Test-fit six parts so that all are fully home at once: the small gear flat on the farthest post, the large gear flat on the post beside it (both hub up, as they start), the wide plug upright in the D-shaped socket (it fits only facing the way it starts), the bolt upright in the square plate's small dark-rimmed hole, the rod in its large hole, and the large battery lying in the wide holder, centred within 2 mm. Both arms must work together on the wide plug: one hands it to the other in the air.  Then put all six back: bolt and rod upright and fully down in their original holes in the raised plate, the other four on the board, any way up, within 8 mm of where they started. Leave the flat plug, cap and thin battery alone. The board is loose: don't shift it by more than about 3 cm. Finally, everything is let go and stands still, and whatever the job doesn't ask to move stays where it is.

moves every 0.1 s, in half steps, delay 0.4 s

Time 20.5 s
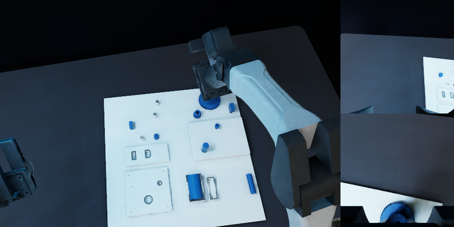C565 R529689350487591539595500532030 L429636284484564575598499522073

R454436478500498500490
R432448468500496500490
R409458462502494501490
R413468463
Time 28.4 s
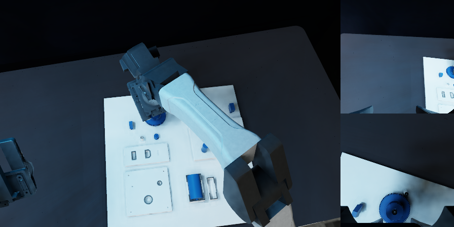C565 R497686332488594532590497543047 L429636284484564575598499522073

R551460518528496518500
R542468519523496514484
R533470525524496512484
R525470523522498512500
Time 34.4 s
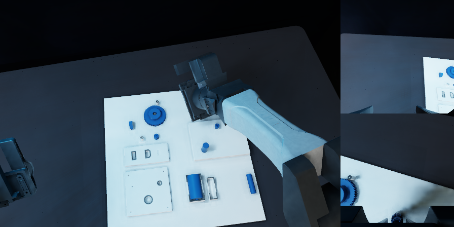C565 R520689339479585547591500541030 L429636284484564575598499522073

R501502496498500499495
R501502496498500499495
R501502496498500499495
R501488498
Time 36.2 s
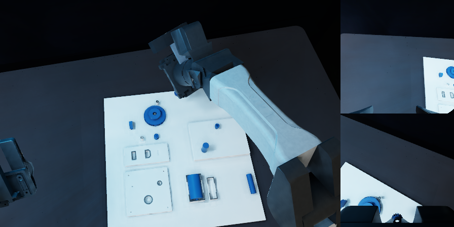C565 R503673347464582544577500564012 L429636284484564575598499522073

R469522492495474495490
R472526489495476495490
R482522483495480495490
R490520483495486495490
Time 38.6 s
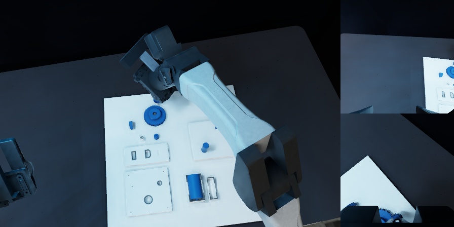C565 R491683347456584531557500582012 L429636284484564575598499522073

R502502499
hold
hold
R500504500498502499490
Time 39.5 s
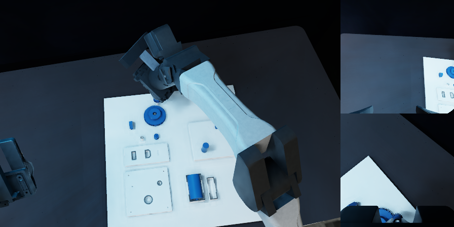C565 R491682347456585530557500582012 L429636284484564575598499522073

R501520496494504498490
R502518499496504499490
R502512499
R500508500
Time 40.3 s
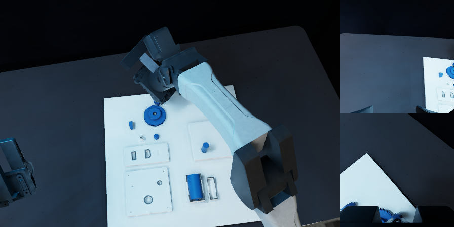C565 R491685347457586528557502582012 L429636284484564575598499522073

R500520500496504499490
R502522501
R501524502
R499518502
R499512502
R499510502
R501508502
R499508502
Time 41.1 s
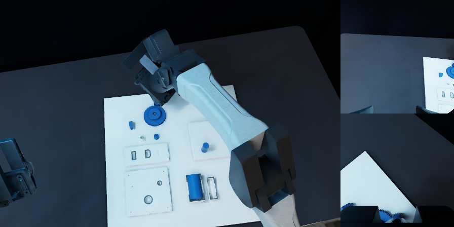C565 R491688347458586527557502582012 L429636284484564575598499522073

R499506502
R499506502
R501506502
R499504502
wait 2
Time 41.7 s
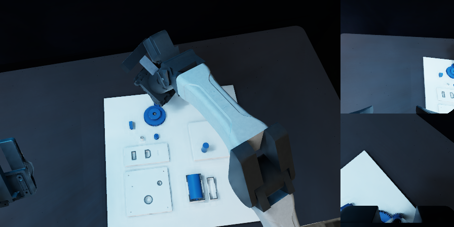C565 R491689347458587527557502582012 L429636284484564575598499522073

R501502502500500500520
R502502501500500500520
R500502500500500500518
hold
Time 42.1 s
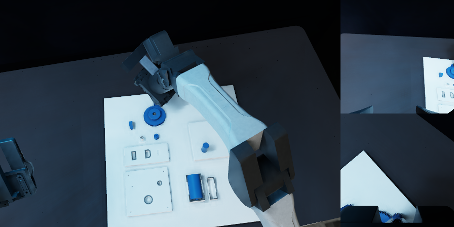C565 R491689347458587527558503581012 L429636284484564575598499522073

hold
hold
hold
hold
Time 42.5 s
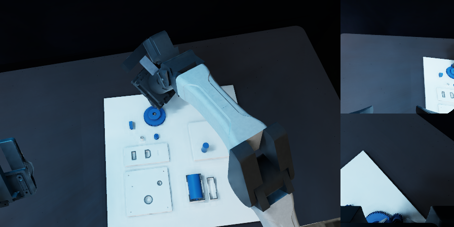C565 R491689347458587527559503581031 L429636284484564575598499522073

R502488501
R502476499
R501456498
R501440498
R509420490500508500500
R521412476499516498500
R542428449495524495500
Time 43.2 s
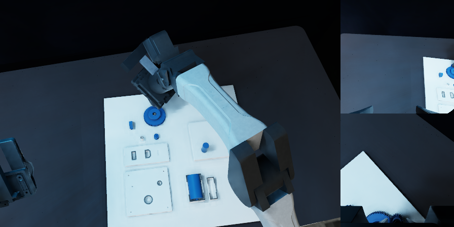C565 R491688347458587527559503581031 L429636284484564575598499522073

R559420433497528495500
R559414435504528499500
R550412451513528505500
R545424462519528507500
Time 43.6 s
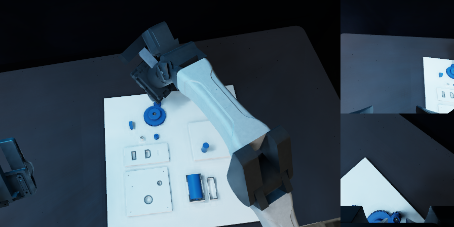C565 R492683346461588528563504578031 L429636284484564575598499522073

R545442462515526506500
R546454458515528506500
R548458459515528506500
R548458459515528506500
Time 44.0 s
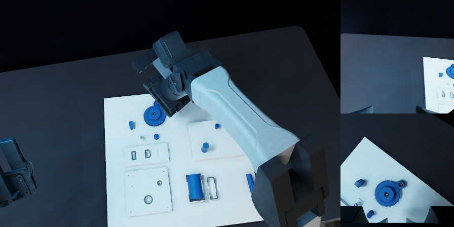C565 R502677334468590528571504570031 L429636284484564575598499522073

R549458461515526506500
R551460462515528506500
R548466467514524504500
R546476467514518504500
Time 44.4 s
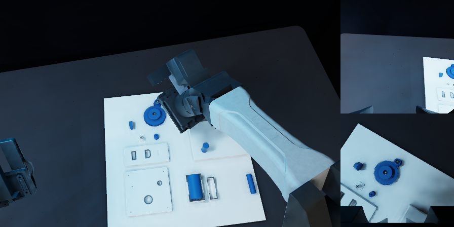C565 R511677322473591533580502560031 L429636284484564575598499522073

R546484467513510505500
R535498476511506505500
R522506493511504505500
R503504513513502505500
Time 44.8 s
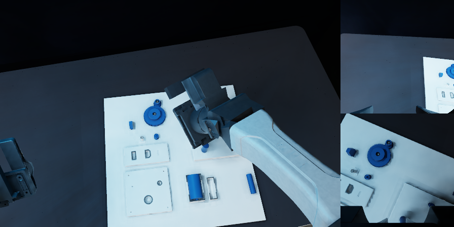C565 R519676314477590537586501551031 L429636284484564575598499522073

R497504520513500505500
R494504521511500505500
R494508521509500504500
R498508516506500502500
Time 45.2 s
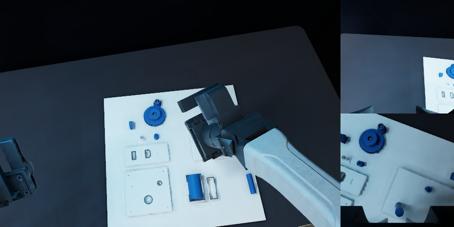C565 R524681309478590538587501549031 L429636284484564575598499522073

R501512511
R502510509
R502512509
R502508507
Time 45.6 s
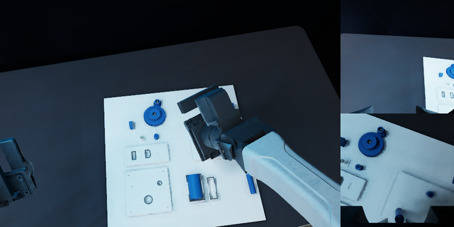C565 R523682311477588541587501549031 L429636284484564575598499522073

R502510507
R502508507
R502510507
R505506505
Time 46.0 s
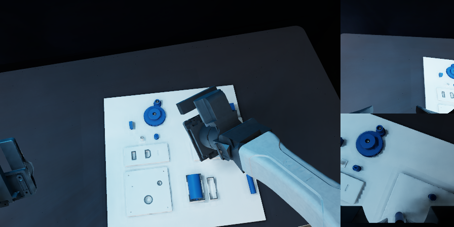C565 R522685311477588541587501549031 L429636284484564575598499522073

R505500505
R503496505
R503494505
R505494505
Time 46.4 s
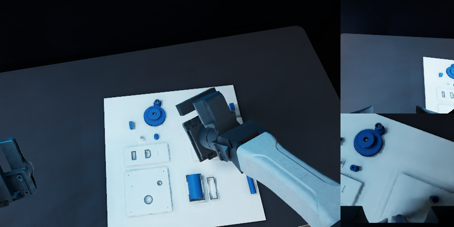C565 R522688311477588541587501549031 L429636284484564575598499522073

R505494503
R505496503
R503496503
R501496502
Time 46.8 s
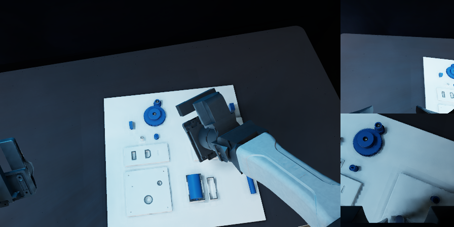C565 R522688312477588541587501549031 L429636284484564575598499522073

R500496500
R500496500
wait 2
R500496500
R500496500
R500496500
R500496500
R499496502
R499494502
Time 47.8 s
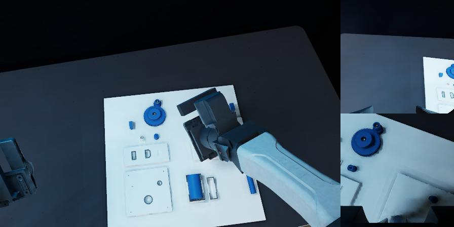C565 R523687312477588542587500549031 L429636284484564575598499522073

R498494501
R498496501
R499496502
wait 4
R500498500501500502476
R500498500501500502476
R500498500501500502489
R498504499500500500494
R498504499498500499494
R498504499498500499494
R498500499
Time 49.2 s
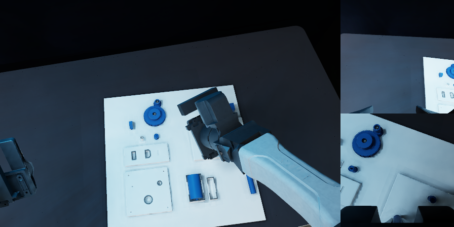C565 R523687312476587543587500548013 L429636284484564575598499522073

R500498500
R500494500
R500490500
R500486500
R500480500
R500476500
R500470500
R500462500
R500454500
R500450500
R501450498
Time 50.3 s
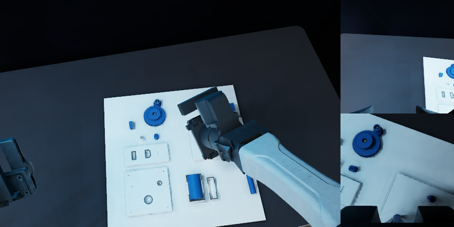C565 R523686312477588542587500548013 L429636284484564575598499522073

R488442482497494497490
R474436466493488494490
R455442449492482492490
R439454434490474491490
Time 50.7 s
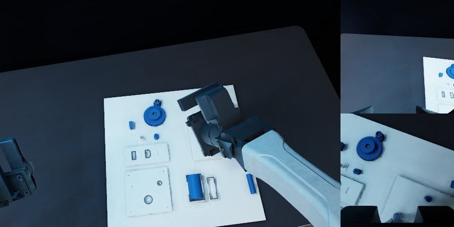C565 R523680313476587543587500548013 L429636284484564575598499522073

R442470429488474491490
R447484426487476488490
R448490429487476486490
R446492432487476486490
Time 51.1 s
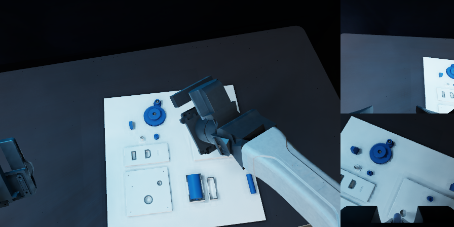C565 R517673310474587541584500554013 L429636284484564575598499522073

R441500433487476486490
R443512435487476486490
R447522434486476484490
R447528434486476484490
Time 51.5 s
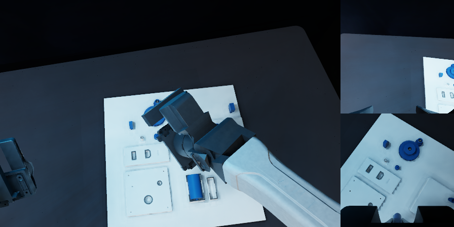C565 R505669298470589533574499568013 L429636284484564575598499522073

R446530438488476484490
R448528445489478487490
R464538457490484489490
R477542469492490490490
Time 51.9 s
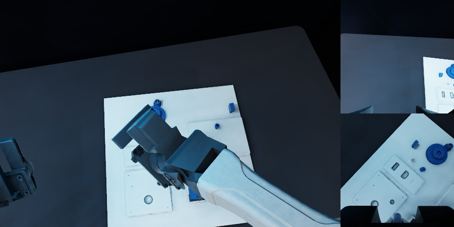C565 R495670289469592526563499578013 L429636284484564575598499522073

R485544479494494492490
R486544484494496492490
R489538487495496495490
R493538486495498495490
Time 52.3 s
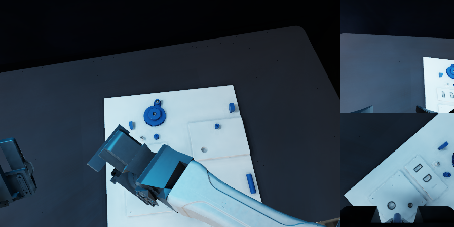C565 R488673282471593520555499583013 L429636284484564575598499522073

R497538489495498495490
R499538489495498495490
R496540491495498495490
R497542489495498495490
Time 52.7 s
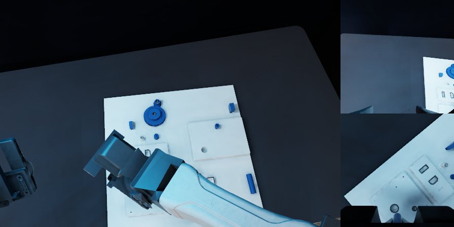C565 R487676282471594519554499584013 L429636284484564575598499522073

R497542489495498495490
R499534489495498495490
R499528489495498495490
R496522491495500495490
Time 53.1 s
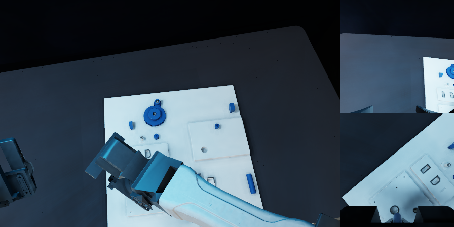C565 R487679281471594519554499584013 L429636284484564575598499522073

R499522489495500495490
R499524489495498495490
R498518491497498495490
R500512494
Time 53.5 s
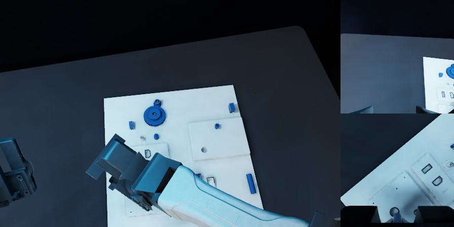C565 R486680282471594519554499584013 L429636284484564575598499522073

R501504496
hold
hold
R502504501498502499490
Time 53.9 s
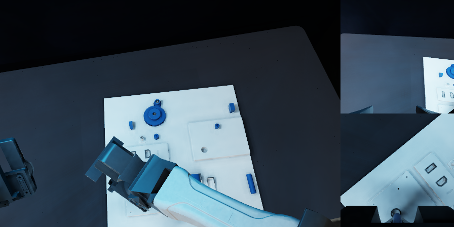C565 R486683280473595517553499585013 L429636284484564575598499522073

R500508500
R502512501497502497490
R502514501
R502516499497502497490
R502514499497502497490
R502508501
R502508501
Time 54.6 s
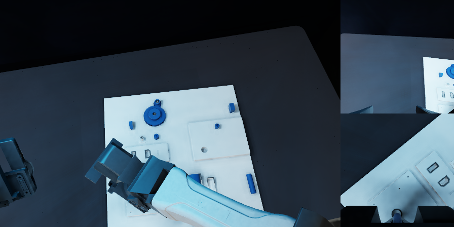C565 R486684280474595517553499585013 L429636284484564575598499522073

R502506501
R502506501
R502506501
R502506501
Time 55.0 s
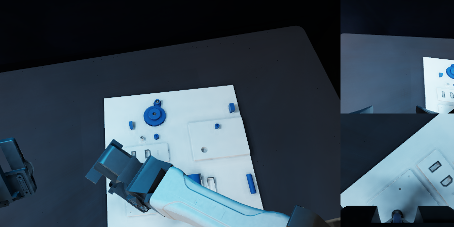C565 R486686280475595516553500585013 L429636284484564575598499522073

R502506501
R502506501
R502506501
R498504501
R496504501500502500490
R493504502
R495502503501500502490
R495496505
R492494506
R492496506
R492498506
R495498505
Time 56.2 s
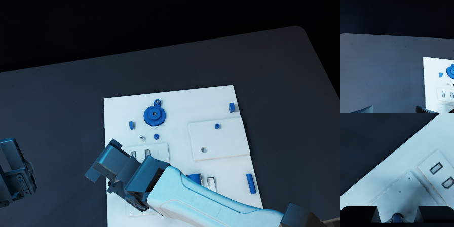C565 R486687280475596516554500584013 L429636284484564575598499522073

R495500503
R495500503
R495500503
R497500503
R497500503
R495500503
R495500503
R495500503
R497500503
R499500502503500505490
R502498501504500507490
R502498499507500512490
R503498497510500515490
R502496499510500517490
R502496499510500517490
R502496499509500515490
R502496499509500513490
R501496498506500510490
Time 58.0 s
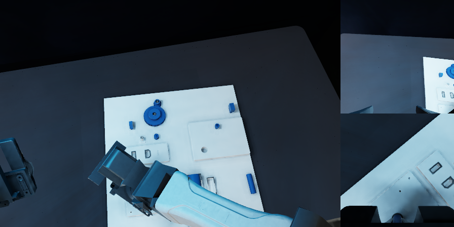C565 R486687280469593520554500584013 L429636284484564575598499522073

R501496498504500507490
R502496499503500505519
R502496499503500503519
R501496498501500502518
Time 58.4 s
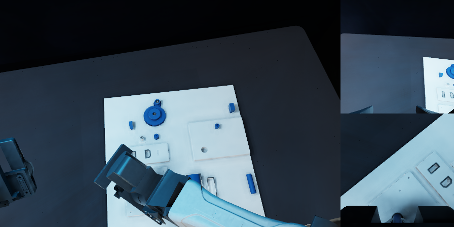C565 R486687280463590524554500584013 L429636284484564575598499522073

R499490502
R497486503
R497486503
R496486501
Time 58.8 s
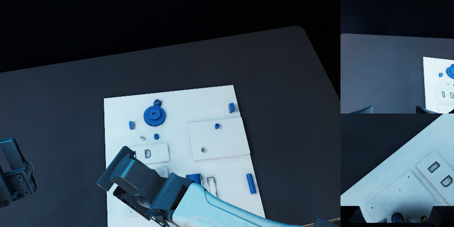C565 R487689279462589524554500584033 L429636284484564575598499522073

R498474501
R496462501
R497446503
R497432503
R499422502
R503422497
R530436512499510498500
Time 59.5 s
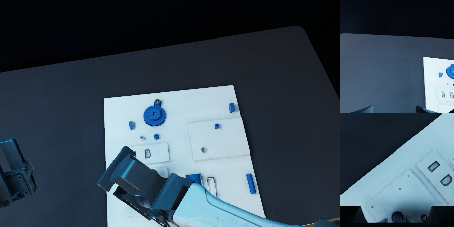C565 R487687280462589524554500584032 L429636284484564575598499522073

R554450529499520498500
R560468530497520495500
R568478541497524495500
R569484543497526495500
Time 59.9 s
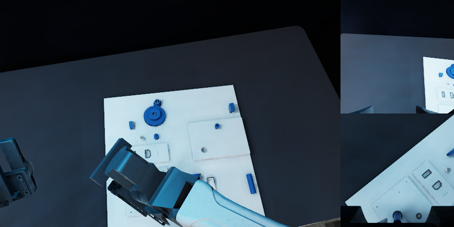C565 R485677281459588526554500584032 L429636284484564575598499522073

R571486545499526496500
R577486551499530498500
R579490552499530496500
R579496548499528496500
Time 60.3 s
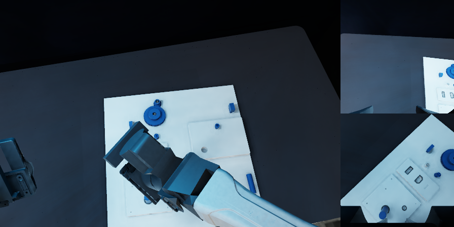C565 R492672287462588530563501578032 L429636284484564575598499522073

R579502548499528496500
R579504548499528496500
R577504547499528496500
R576504551499530496500
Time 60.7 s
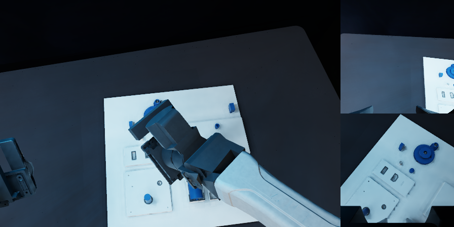C565 R502670297466587536574501567032 L429636284484564575598499522073

R573508552499530498500
R571510554501528498500
R567516559501526498500
R564522564501524498500
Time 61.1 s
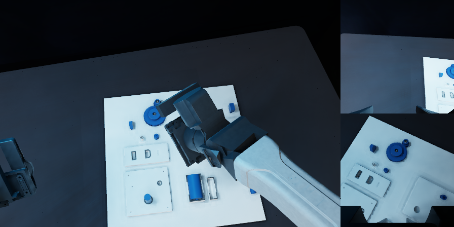C565 R514671306472587540584501555032 L429636284484564575598499522073

R552524561499520496500
R542532561501512498500
R530534560
R519530546
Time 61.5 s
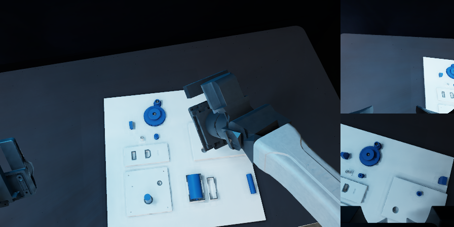C565 R527672315480587544592501540032 L429636284484564575598499522073

R507534537
R497534528502494499500
R494532523502494499500
R495536517501494498500
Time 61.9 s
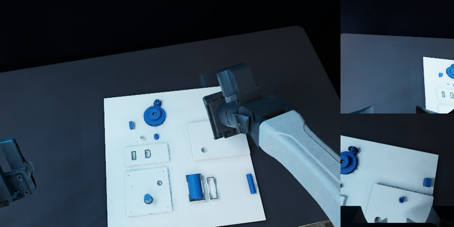C565 R533677321484588545595501532032 L429636284484564575598499522073

R498534514
R499530510
R500532506
R501534502497496495500
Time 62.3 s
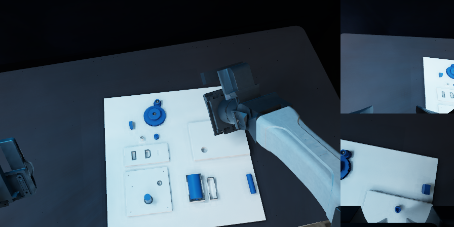C565 R533681326483587546595501533032 L429636284484564575598499522073

R503536503497496495500
R504540501497496495500
R504542499495496495500
R505538497495496495500
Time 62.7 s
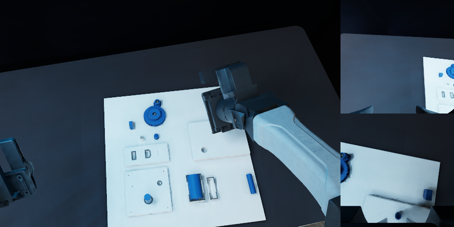C565 R532682327482586547594501533032 L429636284484564575598499522073

R505530497495496495500
R505524497497496495500
R505522497497496497500
R505522495495496495500
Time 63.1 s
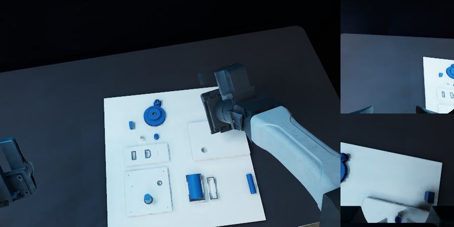C565 R532685328482586547594501533032 L429636284484564575598499522073

R506522493495496495500
R506520493495498497500
R503514495
R502506499
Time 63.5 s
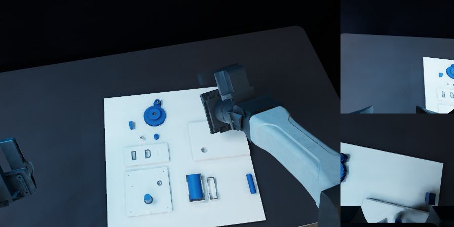C565 R532686328482586548594501533032 L429636284484564575598499522073

hold
hold
hold
R502500501500500500468
